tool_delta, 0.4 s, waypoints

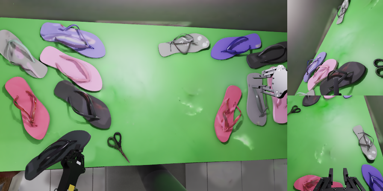R 424 560 83, -56 82 9, 17 0 99, 21. L -98 706 -121, 21 50 84, 48 70 -53, 4. Camera 848, 15 99 7, 99 -15 0

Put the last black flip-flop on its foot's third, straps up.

R500499500500500499502 L477531522503497518496
